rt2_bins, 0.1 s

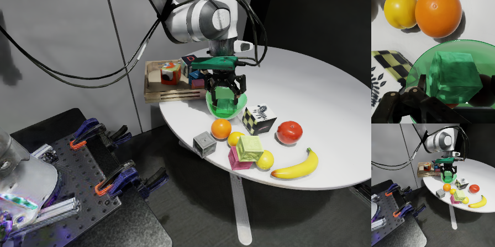R 610 -91 74, -8 -29 -95, -24 93 -27, 84. Camera 155 -388 493, 47 53 -71, 75 -66 0

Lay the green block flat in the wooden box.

0 128 128 128 129 128 128 130
